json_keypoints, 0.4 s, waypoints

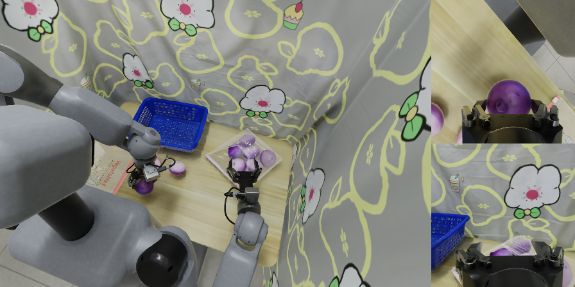R 419 -309 176, 92 29 -26, 31 -95 0, 88. L 213 48 99, -17 21 -96, -70 66 27, 75. Camera -10 -332 942, 51 16 -85, 31 -95 0
{"right": {"points": [308.4, -344.0, 207.0, 402.2, -257.3, 175.6, 435.1, -360.0, 175.5]}, "left": {"points": [233.5, 22.3, 214.3, 179.4, 79.4, 111.9, 245.8, 16.5, 85.9]}}

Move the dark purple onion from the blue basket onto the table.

{"left": {"points": [231.5, 22.4, 180.0, 187.5, 69.7, 73.9, 232.2, 27.3, 55.9]}}
